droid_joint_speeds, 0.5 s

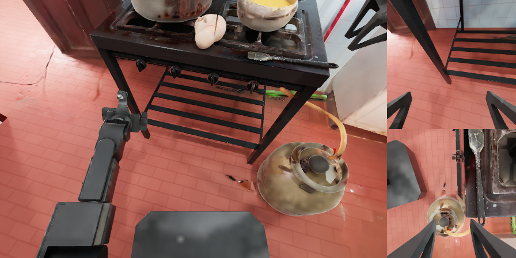R joints -73 55 62 -72 -93 58 90, 591 -332 130, 10 33 -94, 96 -29 0, 45. L joints 5 -9 -1 85 -1 -1 -33, 599 270 -165, 83 8 -55, -2 -98 -18, 99. Torso joints 120. Base. Camera 216 28 360, 51 0 -86, 0 -100 0

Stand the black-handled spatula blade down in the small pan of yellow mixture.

[0.00, 0.00, 0.00, 0.00, 0.00, 0.00, 0.00, 0.54, 0.00, 0.00, 0.00, 0.00, 0.00, 0.00, 0.00, 0.01, 0.000, 0.047, -0.017, 0.054]
